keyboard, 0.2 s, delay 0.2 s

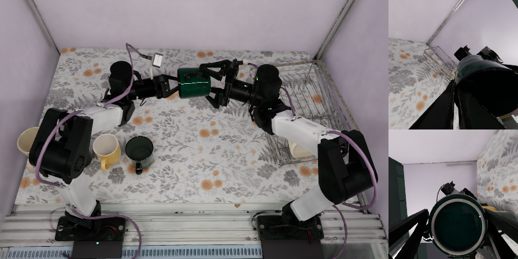R 55 645 549, -93 3 38, 2 100 -3, 93. L -4 678 564, 97 0 25, 17 -74 -66, 6. Camera 939, 4 86 51, 100 -4 0

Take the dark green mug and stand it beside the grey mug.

R> d18 r1 s5 i3 e1 l4 L> f10 s7 e2 j4 x6
